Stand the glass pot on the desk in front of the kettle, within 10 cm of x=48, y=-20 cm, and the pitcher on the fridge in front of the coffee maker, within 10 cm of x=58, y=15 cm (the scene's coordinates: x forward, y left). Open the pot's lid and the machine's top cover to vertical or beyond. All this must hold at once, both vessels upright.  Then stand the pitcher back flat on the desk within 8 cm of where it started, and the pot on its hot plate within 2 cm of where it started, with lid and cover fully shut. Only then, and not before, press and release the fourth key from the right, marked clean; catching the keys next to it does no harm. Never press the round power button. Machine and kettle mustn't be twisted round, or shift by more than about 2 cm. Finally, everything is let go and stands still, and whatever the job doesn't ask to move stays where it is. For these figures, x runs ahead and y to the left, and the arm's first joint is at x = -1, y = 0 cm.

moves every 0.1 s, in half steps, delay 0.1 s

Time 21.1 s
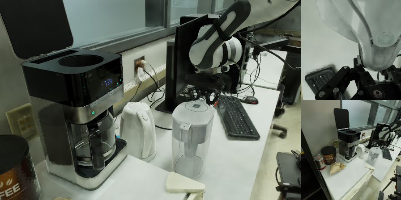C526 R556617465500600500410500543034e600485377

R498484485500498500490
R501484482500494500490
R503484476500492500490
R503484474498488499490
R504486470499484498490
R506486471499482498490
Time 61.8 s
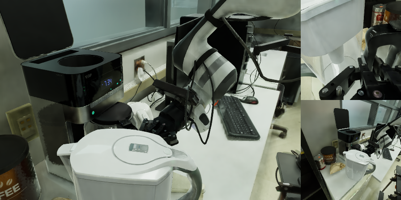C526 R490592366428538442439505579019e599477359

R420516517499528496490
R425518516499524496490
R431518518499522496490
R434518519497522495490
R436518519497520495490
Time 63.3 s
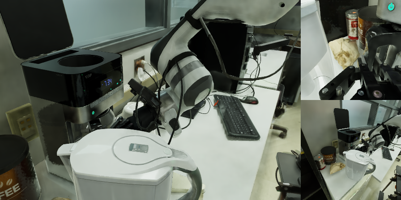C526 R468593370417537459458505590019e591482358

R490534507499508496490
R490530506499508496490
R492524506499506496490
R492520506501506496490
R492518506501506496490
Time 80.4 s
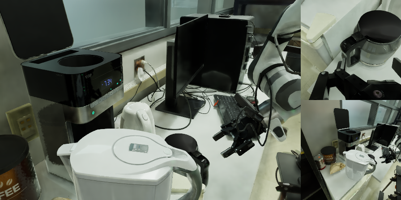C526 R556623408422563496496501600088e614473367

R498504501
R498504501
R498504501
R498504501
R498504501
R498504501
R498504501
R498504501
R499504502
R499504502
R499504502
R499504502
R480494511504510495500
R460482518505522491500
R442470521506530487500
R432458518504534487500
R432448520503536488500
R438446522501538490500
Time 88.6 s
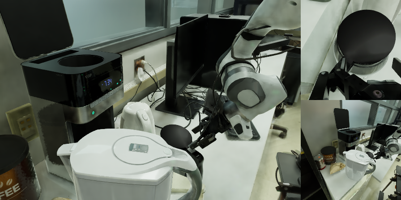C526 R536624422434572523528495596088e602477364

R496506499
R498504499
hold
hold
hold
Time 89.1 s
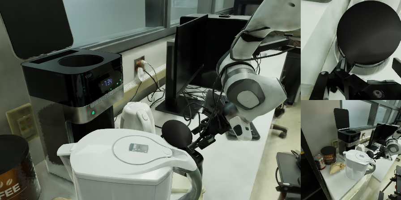C526 R536624421433571523529496596088e602477365

hold
R502504501
R498504499500490500500
R494504498500482500500
R492504498501476498500
R492504498499474498500
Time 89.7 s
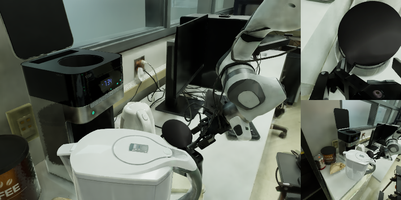C526 R535624421432570521524495597088e602478365

R493506496499474498500
R493506496497474497500
R493506496497474497500
R491506495497474497500
R491506495497474497500
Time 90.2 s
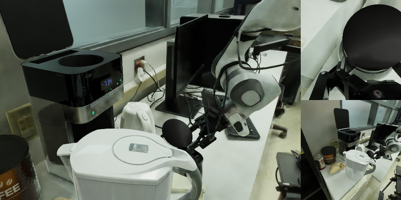C526 R533624421429570510507494600088e602479367

R493506496497476497500
R495506496497482497500
R499506496497490497500
R503494490497494497500
R506480485497494495500
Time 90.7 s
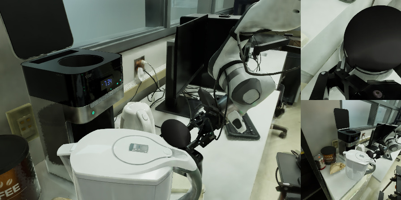C526 R531624421428569502497494600088e602479369

R510468480497494495500
R513454477497494497500
R522438467499494498500
R530422459
R540416447
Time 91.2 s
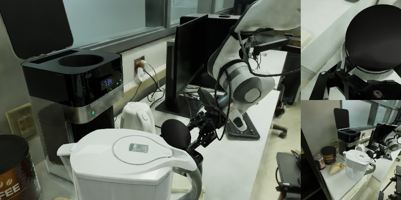C526 R532623419429570499493495600088e604478368

R546414440
R549424439
R546434440
R544444442
R541452445
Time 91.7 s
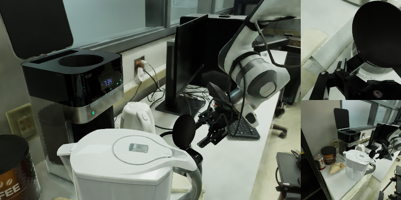C526 R538616412429570498492495600088e611472362

R531460457
R523464471
R516468482
R512470487
R510472488
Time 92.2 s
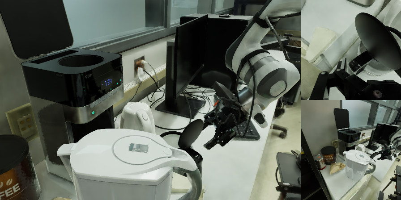C526 R541614407429570497492496600088e615469359

R503474497
R496476505
R488480513
R490484514
R488488520
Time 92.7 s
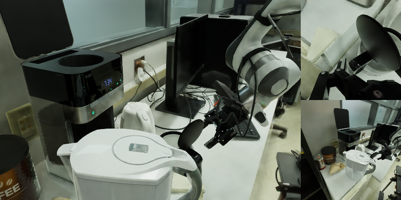C526 R541612407429571498492495600088e616468357

R485492523
R484494527
R484496529
R484500529
R487504525
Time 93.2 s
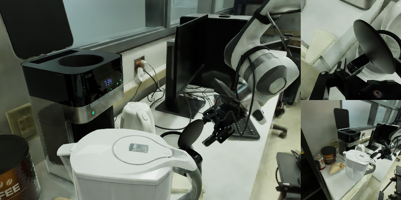C526 R539611408429570498492494599088e616468358

R490506522
R493506519
R495504517
R495504517
R496502515
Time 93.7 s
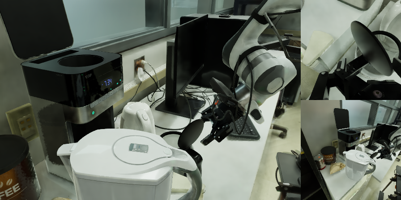C526 R539611410429570498492495600088e616469358

R495502509
R497502503
hold
hold
hold
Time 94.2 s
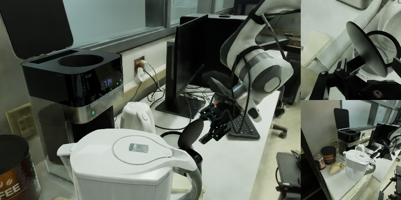C526 R538611412429571498492495600088e614470359

hold
hold
R495500517493504502467
R487502538486508504467
R480508548481510507469
R473516551478512510479
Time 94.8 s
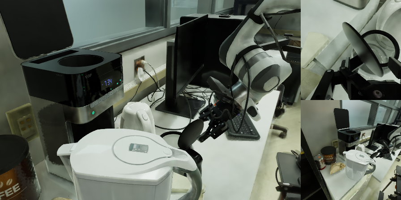C526 R537611414430571498495498600071e614470360

R473526544476512512488
R474532538476510512500
R479534531476508512500
R482530526478508512500
R490528526480506513500
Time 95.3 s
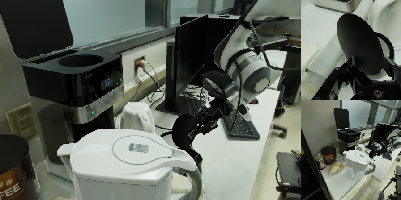C526 R534615421426568494502511599054e609475366

R496524528480504513500
R515518529485498515500
R531512530492494514500
R544514513499486512500
R551516496503480511500
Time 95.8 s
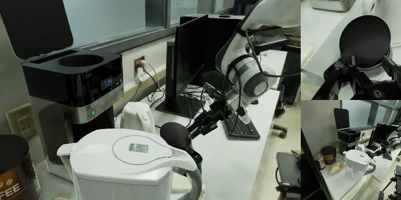C526 R536620425424564489502519598054e606479373

R552524471506470508500
R556534449507464506500
R545530451504468507500
R543532444503466511480
R539532444502464513480
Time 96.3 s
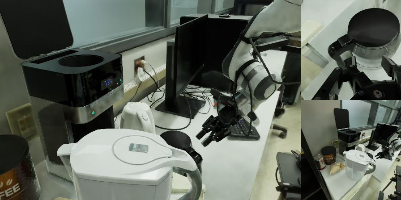C526 R547627420428565476483517597052e606482378

R532524455501470513483
R520522460498468522492
R506520464495466532500
R498514477496474530500
R494518484495474532500
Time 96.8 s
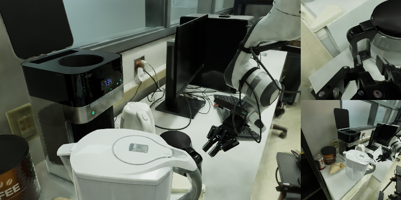C526 R551631413429560462464516592034e605486382

R490518483495474532500
R488516482495474532500
R489510488497482526500
R488508490497484526500
R487504488497484526500
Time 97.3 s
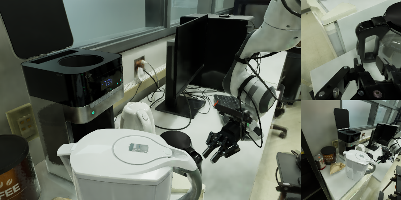C526 R551635410429550451450513585034e603495389

R487502488494482527500
R487504488494482527500
R489504488495486526500
R491500493496490522500
R493494496497496518500
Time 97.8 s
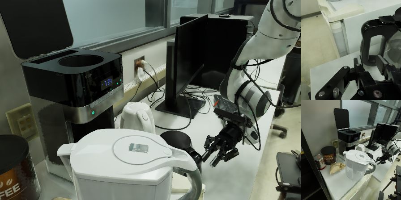C526 R550638407431543442440510580034e602501394

R492488498498498516500
R492484500498500514500
R492482500498500514500
R492484498498500514500
R496488499499500510500
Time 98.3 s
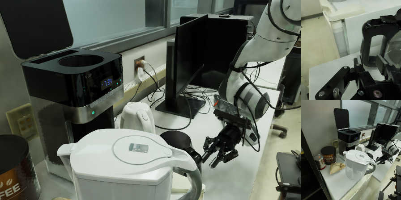C526 R550638407430540441439508578034e602503395

R500494500498500506500
hold
hold
hold
hold
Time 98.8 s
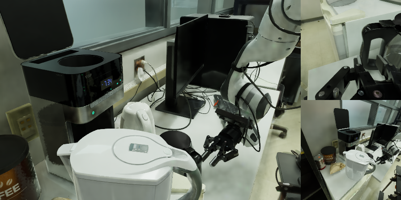C526 R550637407428537441439506579034e603503396

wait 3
R484510485
R469518470
R457524461
R449532460
R457532467
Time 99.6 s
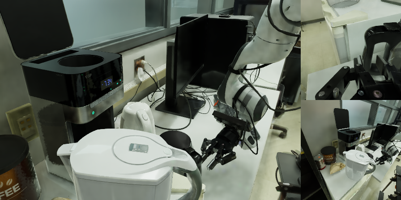C526 R546638403429536439437507577034e602504396

R465528476505504497500
R473524484505504497500
R477522487505506497500
R485516494505506497500
R490514499505506497500
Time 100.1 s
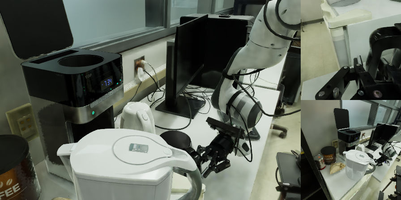C526 R540641397430535438436508577034e599506395

R493512502505504497500
R495510505505504497500
R495510505505504497466
R495510505505504497466
R495508503505504497469
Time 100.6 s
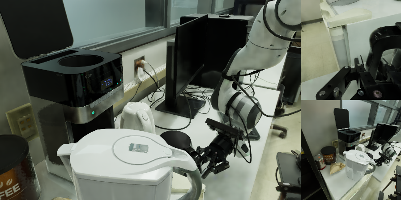C526 R540642397429536439437507577027e598506395

R499506498502502499478
R501504496502502499481
R503504497502502499481
R503504497501502498481
R503504497
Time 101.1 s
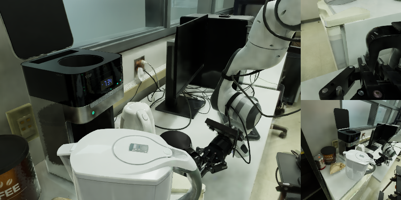C526 R539642398428536440438506578019e598506394

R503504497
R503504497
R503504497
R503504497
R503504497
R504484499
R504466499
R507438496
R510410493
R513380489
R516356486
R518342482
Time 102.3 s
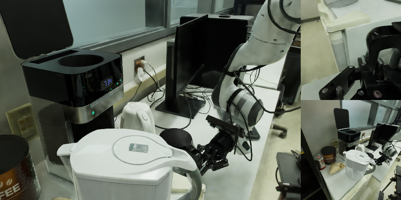C526 R539637397429538441439507579019e600501392

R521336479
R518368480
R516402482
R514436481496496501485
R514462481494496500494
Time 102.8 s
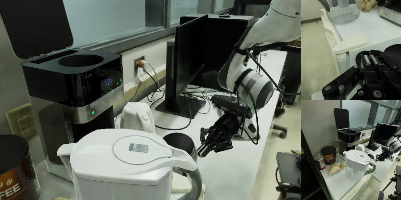C526 R540619397428539443439504579003e606487384

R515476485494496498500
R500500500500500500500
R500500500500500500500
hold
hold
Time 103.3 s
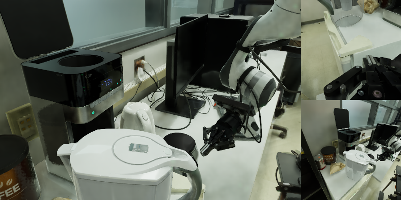C526 R542617395429538441438506579000e607485382

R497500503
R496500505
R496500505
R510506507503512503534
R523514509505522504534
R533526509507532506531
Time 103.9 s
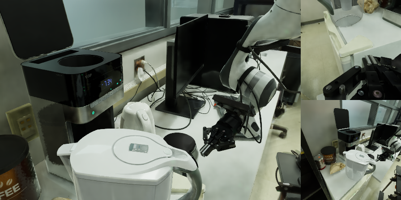C526 R542617395428538442440506580007e607485382

R540534507509538507523
R527552506505536504514
R515562504504532501505
R505568504502526499500
R496570501501520498500
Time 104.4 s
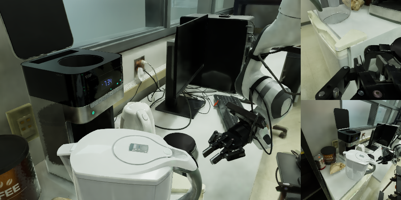C526 R547623395417537459457504590034e608486384

R492566500501514498500
R491558502501510498500
R492550506501508498500
R491544510500508500500
R490542512502508501500
